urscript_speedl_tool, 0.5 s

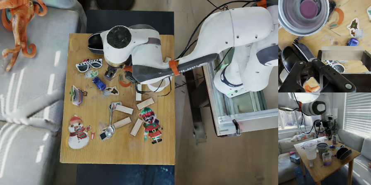R -95 1079 328, -12 99 4, -42 -1 -91, 75. Camera 1235, 0 98 20, 100 0 0

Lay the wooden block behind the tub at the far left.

speedl(in_tool([0.006, 0.135, 0.054, 0.09, -0.03, 0.41]), a=5)
rq_move(151)
